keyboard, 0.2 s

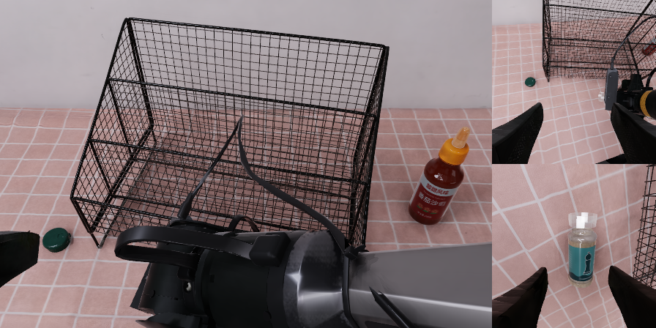R -6 445 178, 16 96 24, 32 -28 90, 65. L -191 237 154, 26 72 64, 96 -11 -27, 74. Camera 510, -1 73 69, 100 2 0

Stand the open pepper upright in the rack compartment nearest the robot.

R> d2 f7 w1 x16
